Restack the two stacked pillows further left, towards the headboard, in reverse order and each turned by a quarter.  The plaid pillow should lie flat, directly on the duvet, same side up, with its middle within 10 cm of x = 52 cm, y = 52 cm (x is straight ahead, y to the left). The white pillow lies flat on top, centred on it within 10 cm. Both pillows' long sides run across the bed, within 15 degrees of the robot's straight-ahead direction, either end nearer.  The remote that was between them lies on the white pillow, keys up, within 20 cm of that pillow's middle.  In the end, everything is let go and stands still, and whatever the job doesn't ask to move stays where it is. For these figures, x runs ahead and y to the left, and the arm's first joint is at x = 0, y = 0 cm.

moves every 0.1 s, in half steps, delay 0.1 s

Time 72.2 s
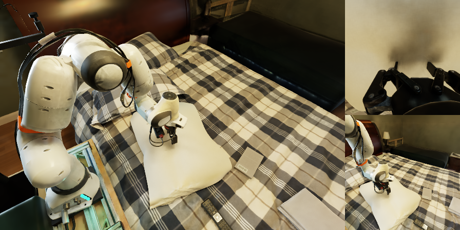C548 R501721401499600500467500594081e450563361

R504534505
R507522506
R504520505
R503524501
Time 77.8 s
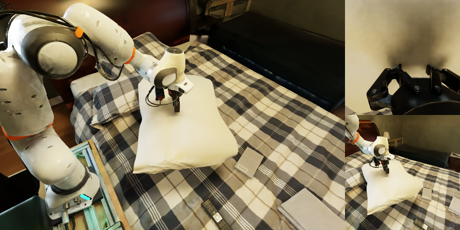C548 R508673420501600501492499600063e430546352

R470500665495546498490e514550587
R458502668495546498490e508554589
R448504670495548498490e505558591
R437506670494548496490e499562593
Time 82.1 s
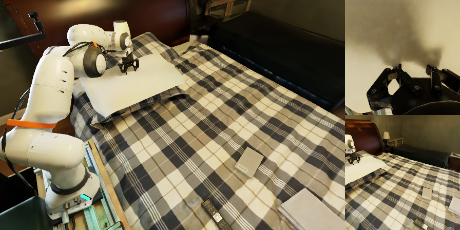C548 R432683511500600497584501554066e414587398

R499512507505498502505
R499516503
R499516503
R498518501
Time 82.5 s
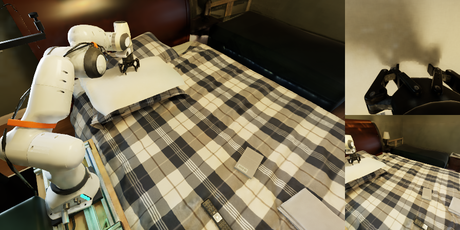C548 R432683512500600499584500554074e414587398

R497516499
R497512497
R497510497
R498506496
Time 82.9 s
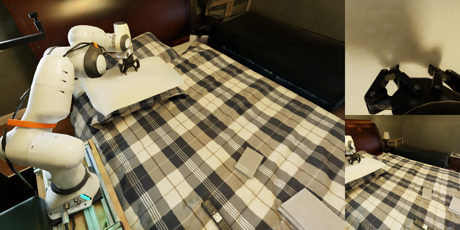C548 R432685512500600500584500555074e414587398

R498460496
R498414496
R503386486499500503514
R504370472497500503514
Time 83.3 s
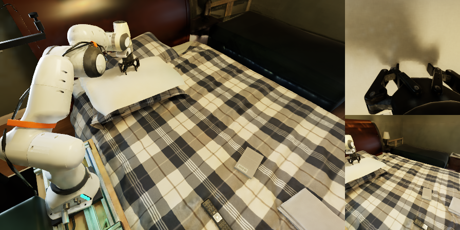C548 R432681513501600501584499555075e414585398

R507368458494500502512
R508376449493502503500
R507384443493500503500
R507388443493500503500
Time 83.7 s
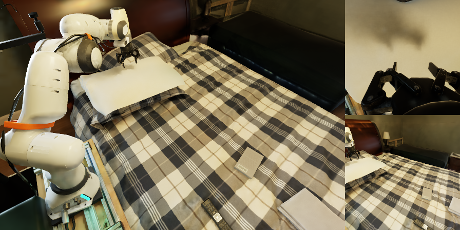C548 R434661511501600502584498555088e414576393

R502418452493500503500
R499448461493500503500
R497476471494500502500
R495492478494500502500
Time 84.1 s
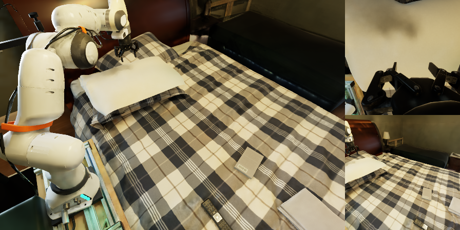C548 R435651507501600502583498555088e414571389

R497496482494500502500
R498492486
R497488488
R498488490
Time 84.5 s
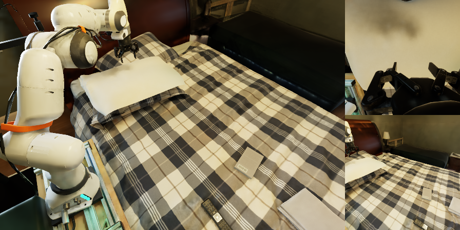C548 R435652506500600500583500555088e414570389

R500490494
R498496496
hold
hold
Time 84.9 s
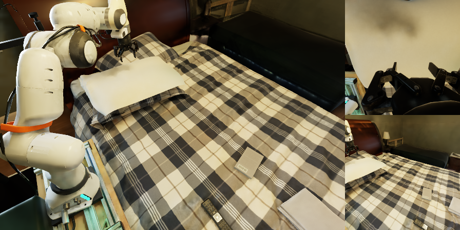C548 R435650505500600499583500555088e414569388

R498504501
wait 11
R512504502e505504502
R541512494e515504500
R586524484e531504496
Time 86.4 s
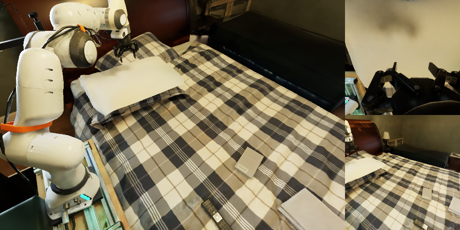C548 R435651504500600499584501555088e415569388

R642542468e551504492
R695560449e570506487
R738576423503498501500e586508478
R769588393e599508468
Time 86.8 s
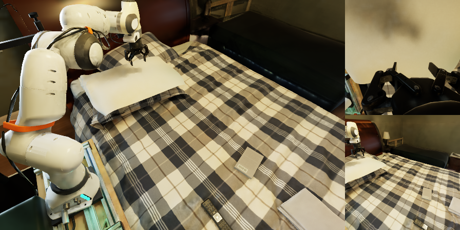C548 R455655499499600499584502555088e422569386

R693568417e570506476
R702572392e575504467
R715578361504496500500e580504457
R661560391e557502466
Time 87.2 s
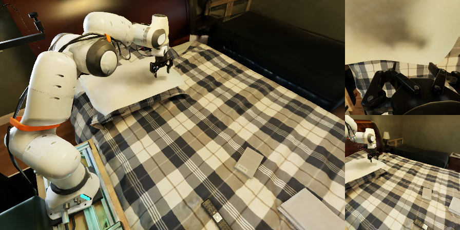C548 R495668479498600499583502555088e437570380

R695574343e573502451
R713586297e583504434
R661568339e561502449
R676580290e572504432
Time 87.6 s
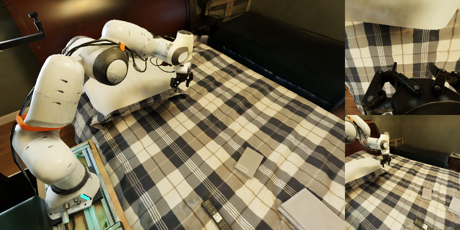C548 R522677456497600500583502556088e447571373

R674586248503496497500e572502417
R625566307503496497500e552500436
R625576259e558502418
R612580223e557502406
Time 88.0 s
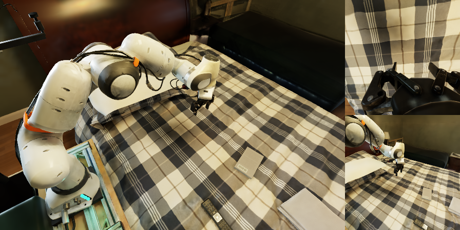C548 R547688421497600501583502556088e458572361

R577562292e539500430
R570568252500498496500e541502414
R554572230500496496500e537502405
R533554299500496496500e525502429
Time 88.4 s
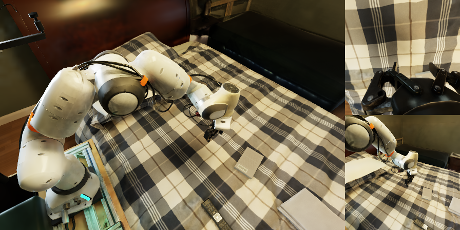C548 R561698382497600501583502556088e466572348

R521560269e524502417
R504560259e520502412
R487562240498496496500e517504403
R471562238498496494500e511504400
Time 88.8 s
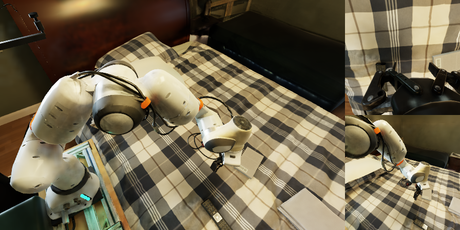C548 R564707345498600501583501556088e470572334

R458556264498496494500e505504407
R456546313e501502424
R461532367e500502446
R477520421e499502470
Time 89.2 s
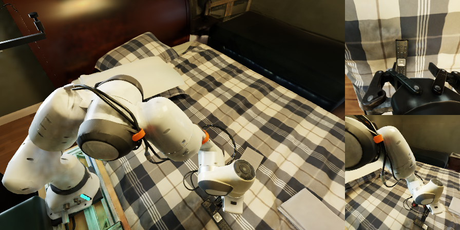C548 R557716304499600501583500556088e471573319

R491510467e501502491
R501504493
R506502504
R508500503
